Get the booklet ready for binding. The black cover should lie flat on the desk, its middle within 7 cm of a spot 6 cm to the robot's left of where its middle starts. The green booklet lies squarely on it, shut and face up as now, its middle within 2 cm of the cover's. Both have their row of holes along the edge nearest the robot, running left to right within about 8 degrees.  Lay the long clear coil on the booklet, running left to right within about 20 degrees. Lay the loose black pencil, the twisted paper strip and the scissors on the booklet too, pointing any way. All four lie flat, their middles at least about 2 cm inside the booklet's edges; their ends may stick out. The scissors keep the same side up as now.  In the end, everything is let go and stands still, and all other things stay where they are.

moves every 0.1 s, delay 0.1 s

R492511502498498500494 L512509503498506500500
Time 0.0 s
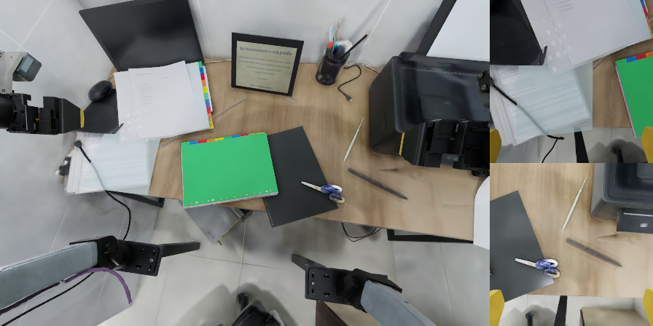C570 R581580285505588547599500489093 L406583307507589544599498489093

R484521505495496500494 L523518506497512501500
R481524506495496499500 L527523508496515501500
R480523508496496499494 L530525511496517501500
R482524509496498498494 L531524513497518501500
R484522509497498498500 L530522512498518501500
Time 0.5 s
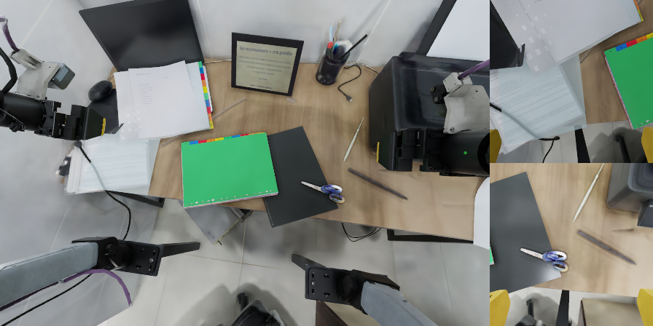C570 R574589286501592539600501496083 L414591308512592537597497476093

R482523510496498498494 L532522512498519501500
R482525511496498498494 L533523513498520500500
R483525511496498498500 L532522512498518500500
R483527510495498498495 L534524511497519499500
R482527511495498498495 L536525511497520499500
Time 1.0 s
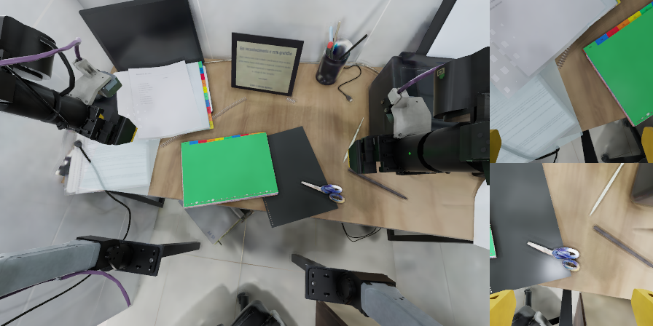C570 R565600288500595531600500502075 L425600312517594528589498455093

R483525510495498498500 L534523510497519499500
R482528510495498498494 L536525509496520498500
R481529510495498498494 L537525509495521498500
R482527509495498498500 L535523507496519498500
R481528509495497498494 L536524508496520498500
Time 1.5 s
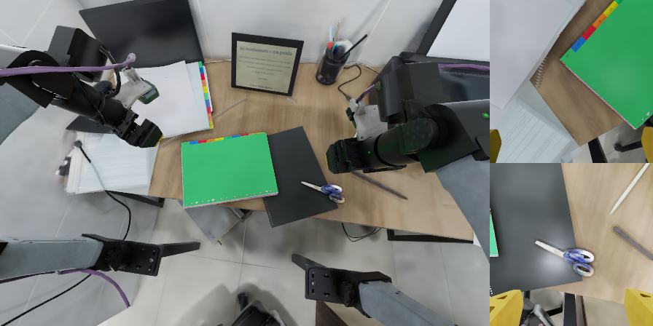C570 R557611291499597523600499509066 L438611315521596518577495437093

R481529509494497498494 L537522509496521498500
R482527508495497498500 L535519509497520497500
R481528508494497498494 L537518510497520497500
R480530508494497498494 L539517510497521497500
R481528507494497498500 L537514510497519497500
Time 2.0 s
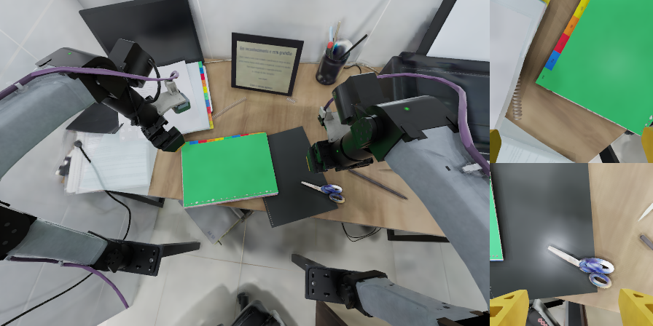C570 R549621294499599515599499515057 L449622318522597505561491421093

R480530506493497498494 L538518509496520497500
R480531505493497499494 L538521507495521497500
R481528505493497499500 L535518505495520497500
R480529505493496499494 L536520504494521497500
R478529505493496499494 L536521503493521498500
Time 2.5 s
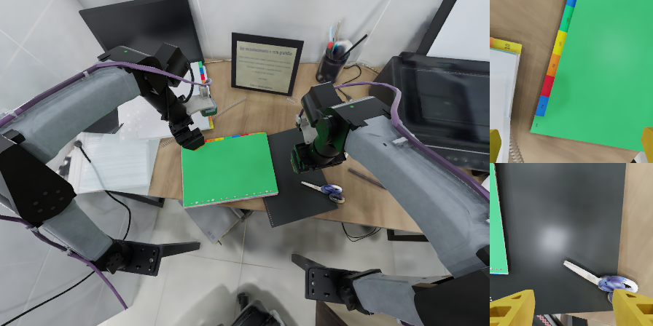C570 R541633297500600506598499521048 L462631323522598497542488410093

R478526506494496500500 L533519501493519498500
R481522507495497501500 L527521495491518499500
R486516508498499501500 L519519489490516500500
R488512508499499501500 L515516489490514500500
R489510505 L512514488491512500500
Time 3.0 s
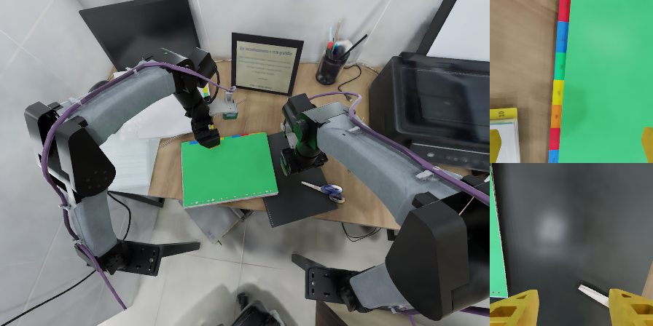C570 R536644298502600499597498525044 L473640327521597491523486404093

R490507503 L508509487491509500500
R492507502 L505508486492506500500
R494507501 L504508486492504500500
R495509500 L503509486492503500500
R496511498497500501500 L504512487492503500500
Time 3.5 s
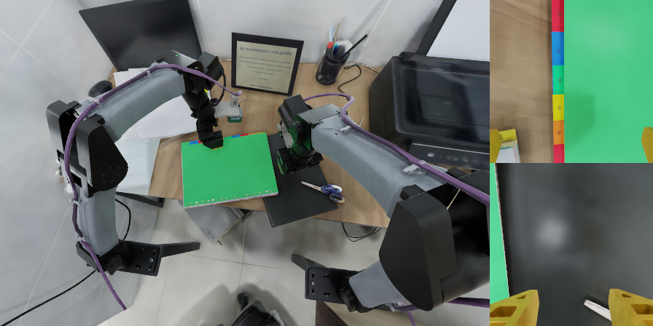C570 R534647300501600501597498526044 L476643328520597488516484403093

R496512496497500501500 L504513487493503500500
R496513495496500500500 L505514488493503500500
R497512493496500500500 L505512488494503499500
R497510493495500500500 L504512488494502499500
R497508492496500500500 L503511489494502499500
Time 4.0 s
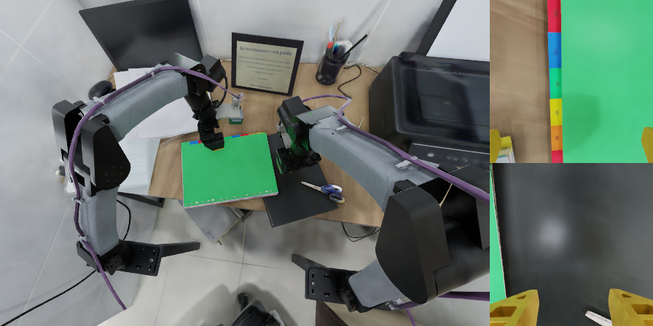C570 R534649301501600502597499526044 L476645327520597487516483403093

R497507492496500500500 L503509489494502499500
R498506492496500500500 L503507490494502499500
R498506492495500500500 L503507489494502499500
R498506492496500500500 L502507490494502500500
R499504494496500500500 L501505491495502500500
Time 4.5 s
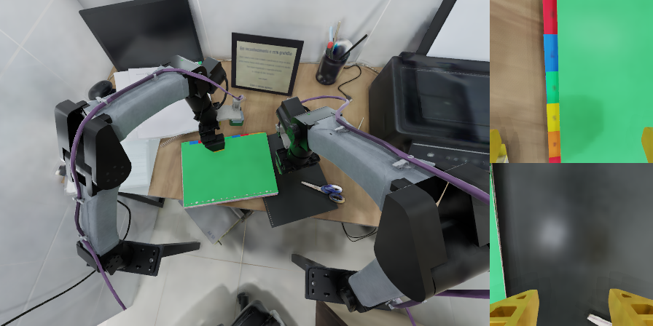C570 R533650301501600501596499526044 L477647327521597485515482403093

R499501495 L500502493496501501500
R500500496 L498498495
R501499497 L498497496
R501499497 L499497499
R502499497 L500497500
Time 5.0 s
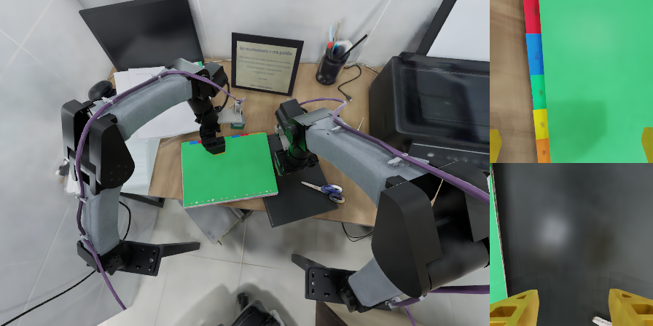C570 R533651300500600499597500526044 L477649324520596480514477404093

R501499498 L500497502
L501498502
L501498502
hold
R500499502
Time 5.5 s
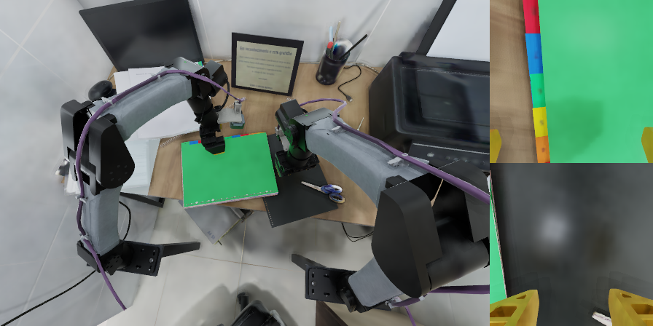C570 R533651299501600498597500526044 L477648324520596480514477404093

R500499502
R500499502
R500499502
R500507502 L499507501
R500515502 L499514501
R500517502 L499519499
R499518503 L500522499
R499516503 L501519495
R499515504503500501500 L503512492
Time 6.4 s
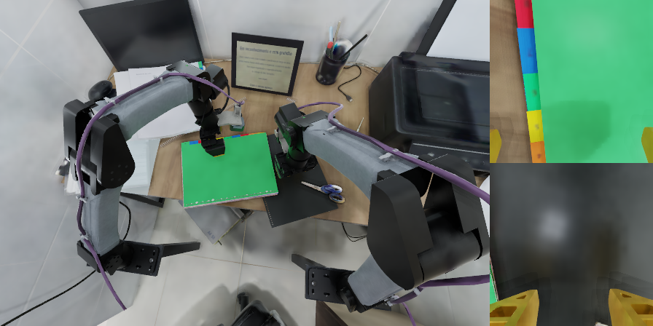C570 R533654299502600495597499526044 L476651323519596479514476404093

R499512503503500501500 L504507489
R499509503503500501500 L505500490504499498500
R500500500500500500500 L500500500500500500500
R500500500 L500500500
L500499502
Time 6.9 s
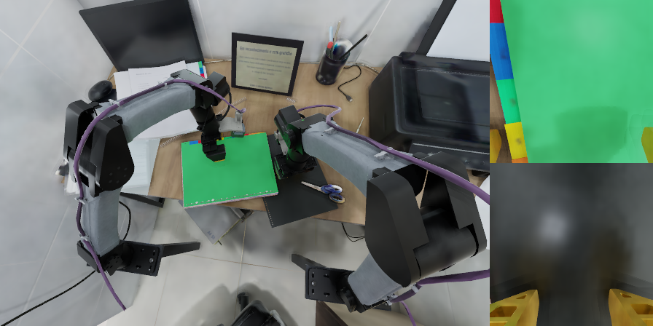C570 R533656299502600496597499526044 L477654321518596478513476404093

hold
L497501498
L498501499
L498501499
L498501499
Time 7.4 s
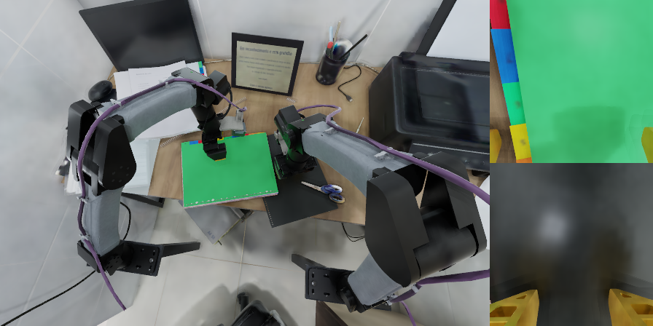C570 R533656299502600496597499526044 L477653321518596478513475404093

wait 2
R500502500 L499500500500499500500
R500503500 L499499500501499499500
R500504500 L499498500502498499500
R500506500 L499497500503498498500
R500505500 L501497496503498498500
R500505500 L502497491503498498500
R500505500 L502497485
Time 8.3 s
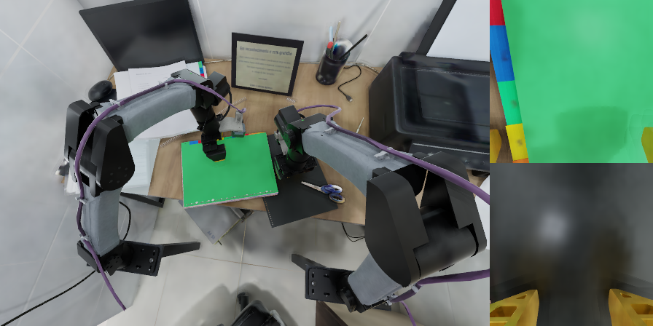C570 R533657299502600496597499526044 L477654320518596478513476404093

R500505500 L502496480
R500505500 L504496476
R500505500 L506496473
R500505500 L506496470
R500505500 L507496469
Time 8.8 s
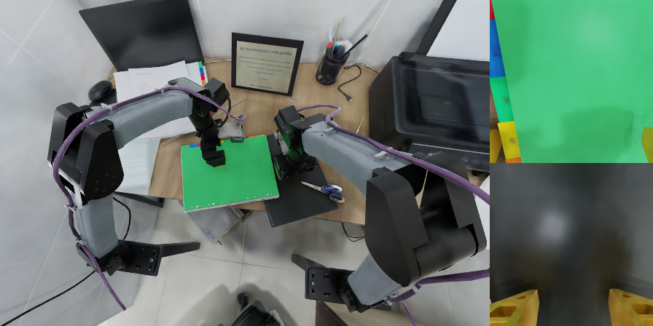C570 R533657299502600496597499526044 L476654316519596481514478403093

R500505500 L506495470
R500505500 L506495470
R501505499 L506495470
R501505499 L507495470
R501505499 L506495477
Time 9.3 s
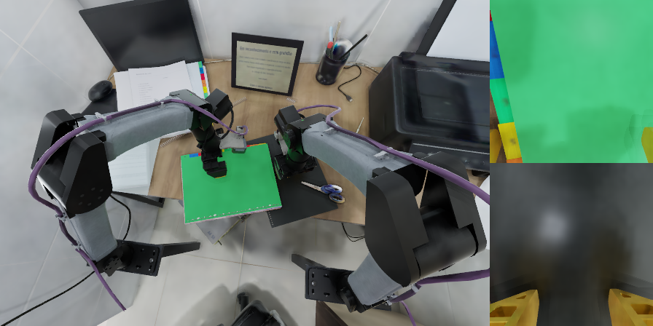C570 R533657299502600496597500526044 L477654307518597481514479403093

R500505499 L505495484
R500492499 L503491497
R501481499 L501489505
R500477500 L501488508
R500463500 L502470507
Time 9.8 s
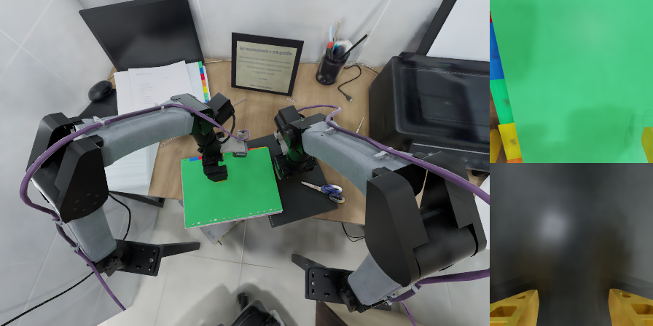C570 R533656298502600495597499526044 L478653305517597481514478403093

R500451501 L501456505
R500455500 L499463503
R501463497 L497474501
R502471494 L494485499
R502473496 L495487500
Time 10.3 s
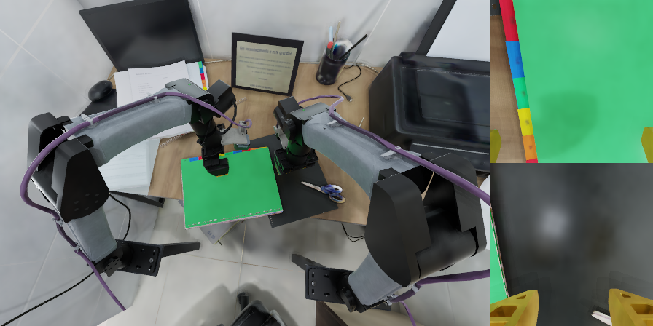C570 R533651299503600493597499526044 L480645306518596479514477404093

R501473499504500501500 L498488503
R500473500504500502500 L499488504502500497500
R500475501504500502500 L499488505503500497500
R499481502504500501500 L500488504503500497500
R500490501 L501489503503500497500
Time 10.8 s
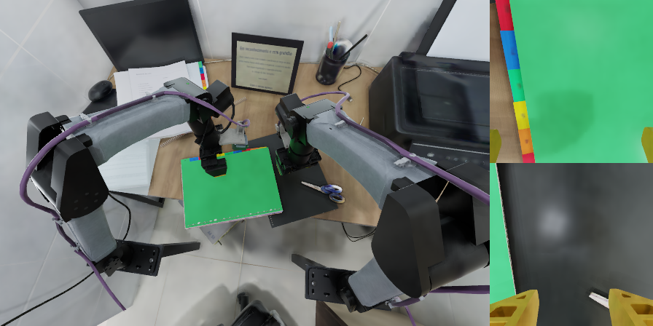C570 R533645299502600495597499526044 L478645306517596478515475404093

L502491502502501498500
R500502500 L502496501
R500502501
R500502501 L500503500
R500502501 L500503500
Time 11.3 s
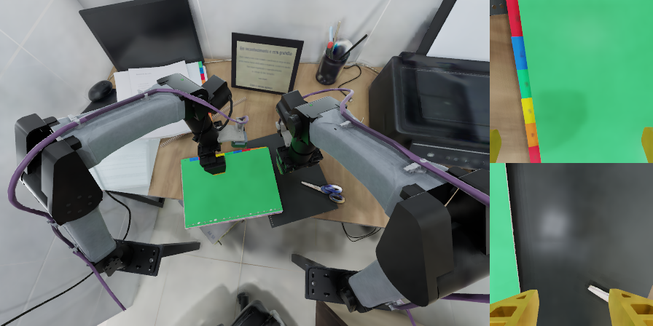C570 R533643298502600496597500526044 L479641306520596480514477404093

R500502501 L500503500
R500502501 L500503500
R500502501 L500503500
R500502501 L500503500
R500502501 L500502500
R499502501 L500502500
R499502501 L500503499
R499502501 L500503499
R499502501 L500503499
R500502501 L499503499
R505500498500495501500 L502500486507499502495
R510498495500489501500 L504496472515499503495
R515497492500485501500 L505492463523499504493
R518496489500481501500 L514480464531499501495
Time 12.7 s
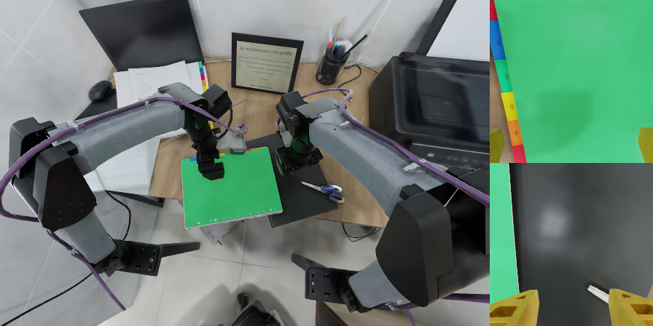C570 R534644298502600495595500531044 L477644299515597482513480403088

R521493491502480501500 L518476474535497499493
R521491492503480501500 L515480479536494499495
R520493491503479501505 L513484480535492499493
R520495491502479501505 L511485479535492499495
R520497491502478501506 L511484480535491498493
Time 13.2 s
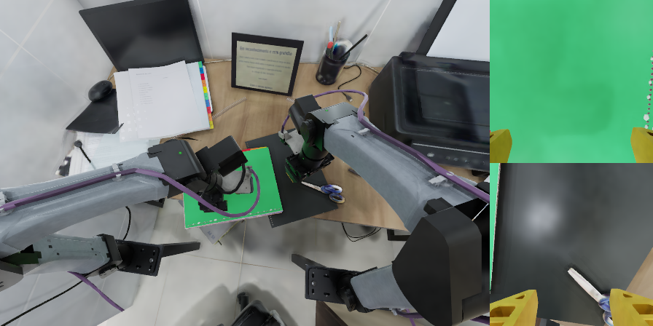C570 R540643294502600495587501550047 L481638280509599513505512401077

R520498491502478501500 L510483482536491497495
R520499491502478501500 L509484485536491496492
R520499491502478501500 L507485486536491495495
R520500491503478501500 L506486487536491494493
R520501491503478501500 L504490487536491495495
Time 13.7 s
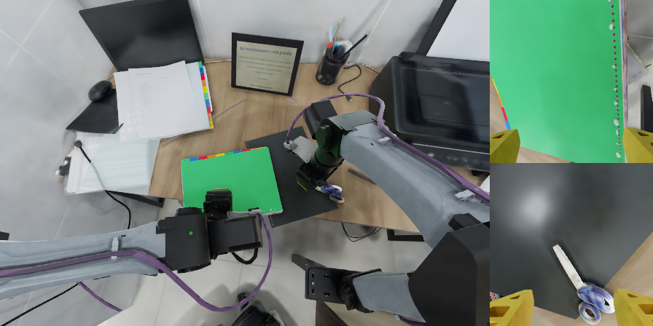C570 R547643290501600495573502568051 L485636266506589546502546411066

R519502491503478501500 L501498488535491497492
R519502492503478501500 L497504489535492499495
R519504492502478501500 L496504492536493498493
R519505491502478501500 L498502494536495496495
R519506491502478501500 L500501497536496495493
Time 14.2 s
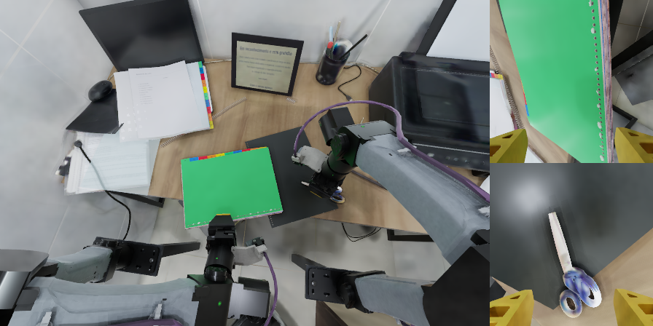C570 R553644287501600496555503583051 L485640257502568573501573432055

R518507490503478501500 L502501498536498495495
R513504494503483501500 L502505500532499495495
R507501497503488501500 L502506501527501495500
R503499500503493500500 L501502502521502495500
R503499499502496500500 L503500503515503494500
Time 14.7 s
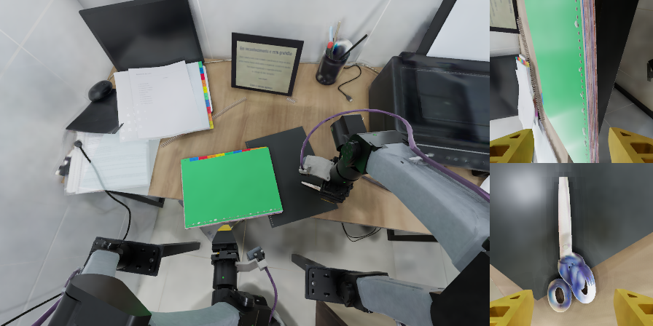C570 R558647284501600497539503592051 L484649254497542591501591458047

R503499498501497500500 L504499503511504495500
R503499497 L505500503509505496500
R503499497 L505502503508505497500
R502499498 L505504503507505497500
L505505503506504496500
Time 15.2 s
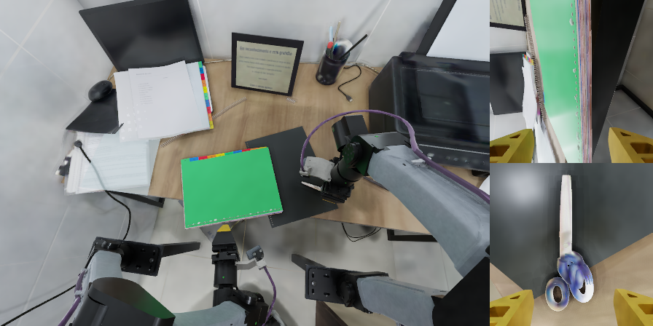C570 R558646284501600498536502593051 L484651255496537593503593463047

L505506503506504496500
L505507503506505496500
L505504503506505496500
L504501503506505496500
L503499503506505498500
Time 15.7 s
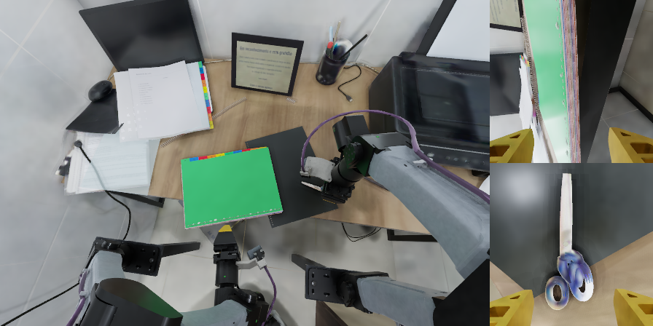C570 R559646284501600498536501593051 L485654255497537593504593463047

L502499503507505498500
L502498503507505499500
L501498503507505499500
L501498503506504499500
L501498502504503498500
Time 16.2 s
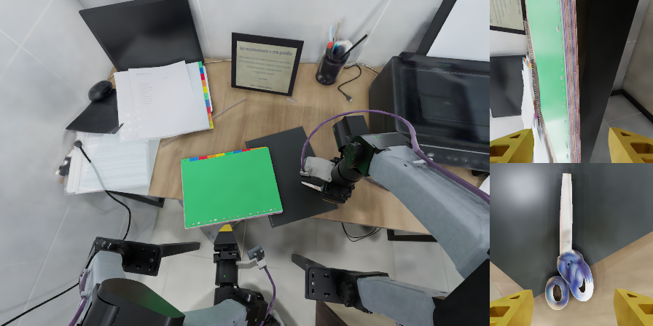C570 R559646284501600498536501593051 L485654255499534594503594466047

L502498501502501498500
L502499500
hold
hold
hold
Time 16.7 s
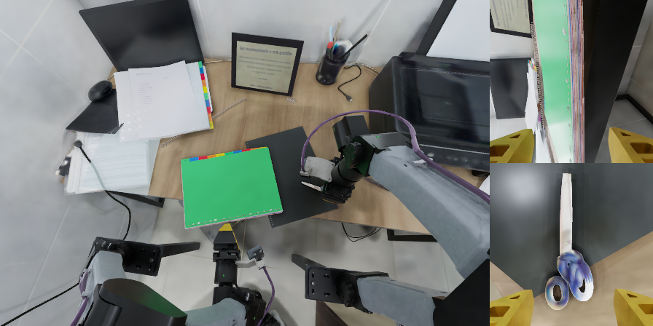C570 R559646284501600498536501593051 L485654256501532595504595468047

hold
R501512499 L501502506
R502525499 L501504514
R502528499 L501506519
R501525502 L500506525
R500520505 L502504526
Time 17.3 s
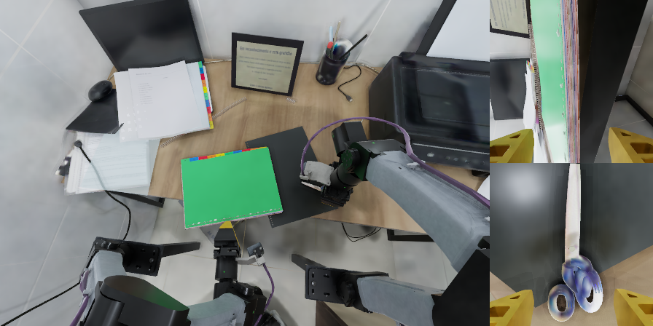C570 R559651282501600497536502593051 L485656259501532595504595468047

R500518505 L505502524
R500515503 L507497516500502498500
R500512502 L509492508500502496500
R500508501500500500495 L510489503500502495500
R500507500499500500495 L508488502500502496500
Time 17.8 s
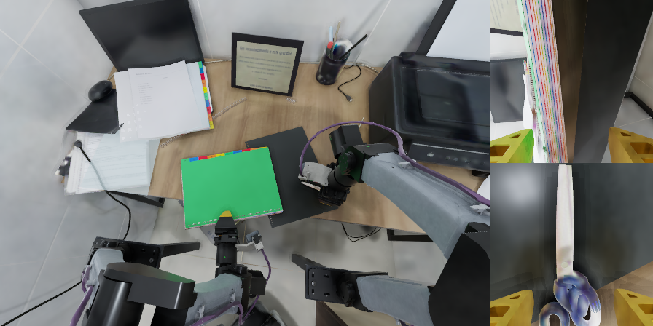C570 R559655284501600499536500593050 L484660266499532595501595468047

R500507499 L506488502499501496500
R500506500 L505487502499501497500
R500506499 L505489502499501497500
R500504499 L503493502
R500502499500500500495 L500499502
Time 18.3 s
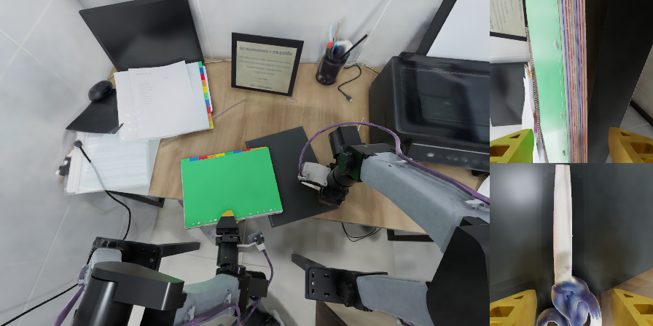C570 R559656284501600499536501593047 L486657266502532595504595468047

R500501500500499500495 L498501501
hold
hold
hold
hold
R500500500500500500460 L500498500500499500471
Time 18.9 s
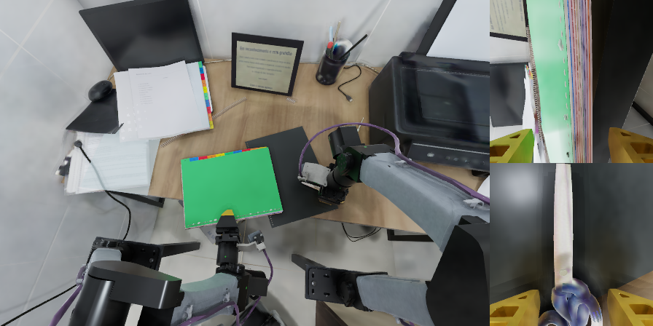C570 R559656284501600499536501593042 L486657266502532595503595468047

R500500500500500500460 L500495500500499500471
R502485499499500500470 L500490500500499500466
R504470499499500500470 L500486501500499500481
R504466499499500500470 L499487500500499500484
R510460501501507501490 L498480502499499502485
